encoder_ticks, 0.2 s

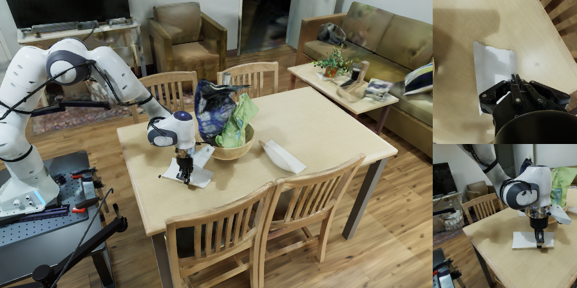R joints -8 37 -7 -116 9 152 -153, 569 -148 37, -1 0 -100, -75 -66 1, 7. Camera 267 -1071 1010, 34 71 -62, 90 -43 0
1962,2464,1973,723,2147,3778,304,7

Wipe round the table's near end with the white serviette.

1958,2482,1975,738,2147,3786,303,0
